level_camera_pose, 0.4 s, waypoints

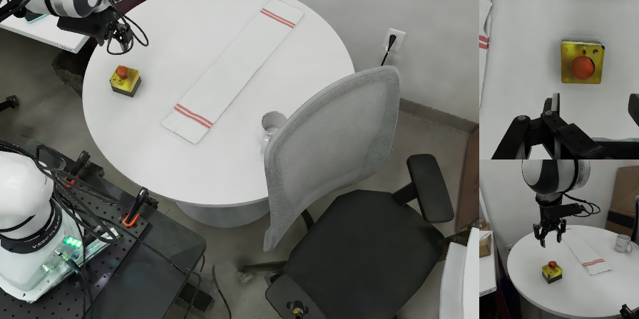R -366 910 822, 0 100 0, -95 0 31, 72. Camera 1098, 0 90 45, 100 0 0
R408727455500600500405500531072

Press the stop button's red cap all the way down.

R408727454500600500405500530088
